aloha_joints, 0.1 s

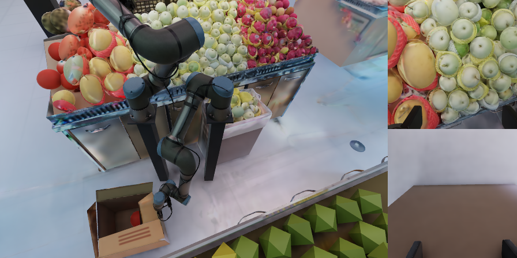R joints -302 -217 -37 -9 83 -144, -407 209 333, -5 14 -99, -93 -36 0, 87. L joints -45 -53 -110 -86 72 41, 367 296 1469, 47 1 -88, 1 -100 0, 88. Camera -745 -70 1891, 59 -1 -80, -1 -100 0
[-0.787, -0.931, -1.917, -1.509, 1.263, 0.709, 1.00, -5.272, -3.787, -0.643, -0.150, 1.453, -2.512, 1.00]

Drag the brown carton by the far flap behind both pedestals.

[-0.787, -0.931, -1.917, -1.509, 1.263, 0.709, 1.00, -5.279, -3.789, -0.637, -0.144, 1.449, -2.531, 1.00]
